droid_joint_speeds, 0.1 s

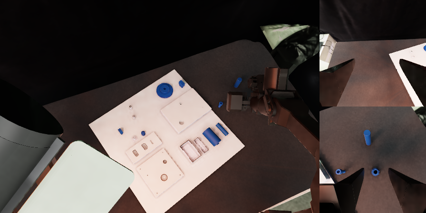R joints -24 97 56 -18 0 0, 367 -411 64, 48 -20 -85, -40 -92 0, 46. L joints -1 71 73 -44 0 1, 354 242 279, 74 -2 -67, -4 -100 -1, 86. Camera 151 -6 778, 39 -14 -91, -36 -93 -1

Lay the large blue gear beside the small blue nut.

[0.01, 0.02, -0.01, 0.04, 0.00, 0.00, 0.47, 0.00, 0.00, 0.00, 0.00, 0.00, 0.00, 0.00]
